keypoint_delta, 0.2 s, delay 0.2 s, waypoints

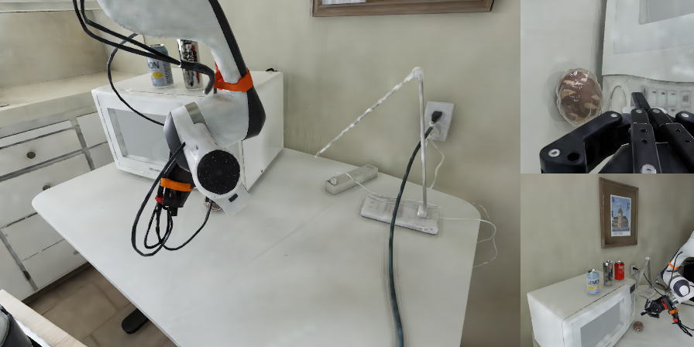R -149 393 673, -22 52 83, 16 -82 56, 0. Camera 504, -2 49 87, 100 5 0

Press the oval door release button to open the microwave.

R519548516510491509512490507
